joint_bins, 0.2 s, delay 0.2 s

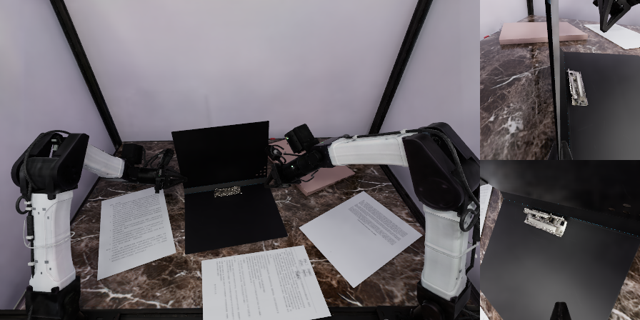R joints 36 112 78 -20 -24 16, 373 -74 88, 22 64 -74, 49 -72 -49, 0. L joints -4 124 70 5 70 45, 432 213 63, 15 -95 -27, -98 -18 8, 1. Camera -185 2 657, 77 1 -64, 0 -100 -2

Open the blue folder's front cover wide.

128 128 128 128 128 128 0 128 128 128 129 128 127 0
